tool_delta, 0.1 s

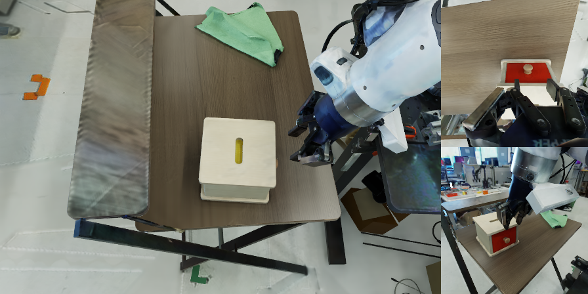R 147 613 314, -35 94 3, -5 2 -100, 50. Camera 755, 0 89 45, 100 0 0

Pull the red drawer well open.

R496508507499497501501
